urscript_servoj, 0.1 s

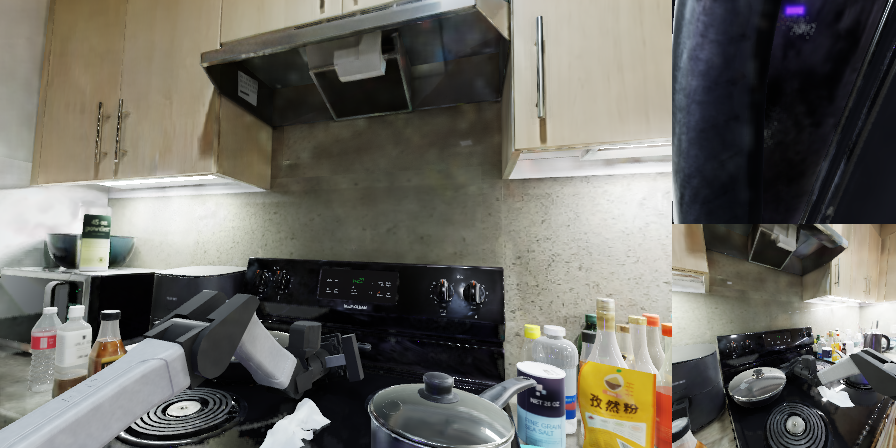R joints -12 162 122 36 -4 74, 732 -103 51, 99 -14 -7, -11 -26 -96, 51. Camera -135 -333 317, 97 22 8, 22 -98 3
servoj([-0.2120, 2.8351, 2.1372, 0.6222, -0.0687, 1.2828])
rq_move(81)

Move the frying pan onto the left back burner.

servoj([-0.2168, 2.8100, 2.0951, 0.6717, -0.0107, 1.2861])
rq_move(52)
